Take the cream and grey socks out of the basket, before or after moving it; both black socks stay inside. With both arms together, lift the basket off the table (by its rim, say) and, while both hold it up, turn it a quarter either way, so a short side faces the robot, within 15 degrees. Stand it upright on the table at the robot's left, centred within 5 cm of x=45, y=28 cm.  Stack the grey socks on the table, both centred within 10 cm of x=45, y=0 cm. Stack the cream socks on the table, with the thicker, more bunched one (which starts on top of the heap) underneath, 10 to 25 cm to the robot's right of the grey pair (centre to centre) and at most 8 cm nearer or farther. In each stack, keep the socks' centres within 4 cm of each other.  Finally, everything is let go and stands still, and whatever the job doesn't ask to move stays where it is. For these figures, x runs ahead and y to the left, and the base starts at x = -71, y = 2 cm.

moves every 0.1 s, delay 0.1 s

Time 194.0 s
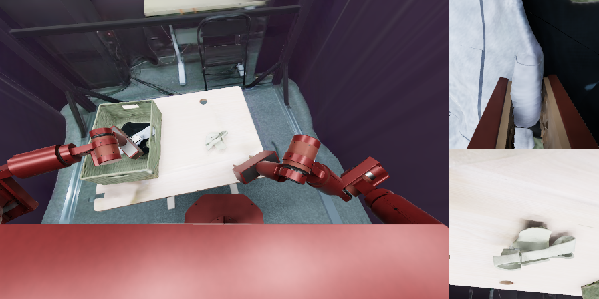C564 R522648304473586544414500448069e600626272 L394669333479593531568537436009e349596271 E500564

L500494500
hold
hold
hold
L499494501498500497491
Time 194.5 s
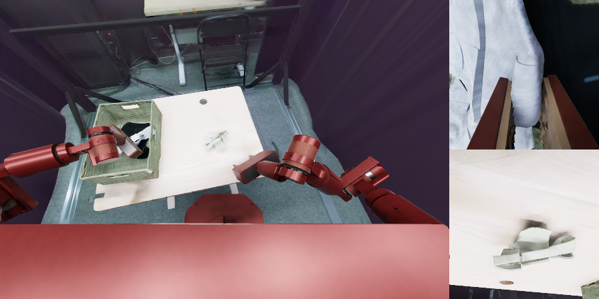C564 R522648304473586544414500448069e600626272 L393667333479593531568537436009e349594271 E500564

L498488501496500495491
L497486501496500495491
L498490501497500496491
L498490501497500496491
L498488501496500495491
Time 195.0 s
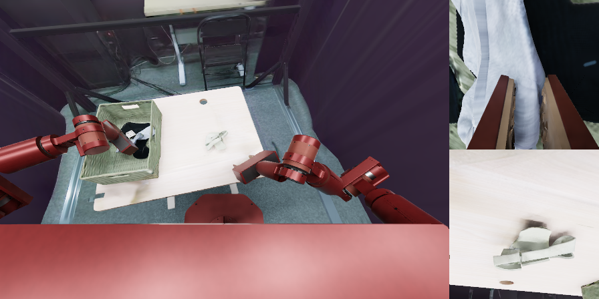C564 R522648304473586544414500448069e600626272 L393661333487596524570526434009e346591271 E500564

L498487501496500494491
L499490501497500496492
L498490501498500496491
L498488501497500495492e497497498
L497487501496500495492e498497500
